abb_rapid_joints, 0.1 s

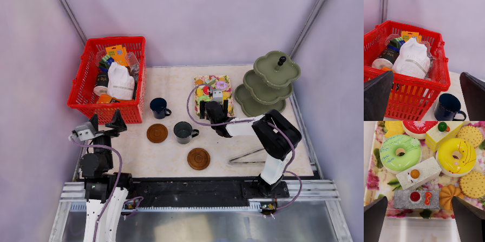R joints 38 103 47 25 34 17, 397 -98 66, 90 1 -44, 2 -100 1, 84. L joints -5 5 27 -3 -14 -10, 206 323 345, 94 15 31, 7 -97 25, 86. Camera -170 27 954, 49 3 -87, 0 -100 -4
T_ROB_R: MoveAbsJ [38.1,103.1,47.1,25.4,34.1,17.3], vmax, fine, tool0;
T_ROB_R: g_MoveTo 83.7;
T_ROB_L: MoveAbsJ [-5.4,4.6,27.3,-2.8,-13.7,-10.3], vmax, fine, tool0;
T_ROB_L: g_MoveTo 86.2;

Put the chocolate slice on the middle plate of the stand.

T_ROB_R: MoveAbsJ [37.7,109.0,46.5,33.6,33.5,16.7], vmax, fine, tool0;
T_ROB_R: g_MoveTo 84.2;
